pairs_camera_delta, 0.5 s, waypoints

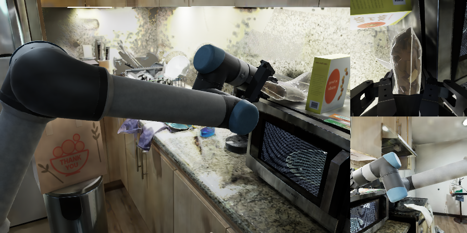R 297 -89 913, 76 21 62, -44 87 25, 42. Camera 580, 0 -93 -36

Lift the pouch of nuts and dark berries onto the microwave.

position x=+2 y=+0 z=+4 rotation rx=+0.2 ry=+0.0 rz=+0.0 grip=-39
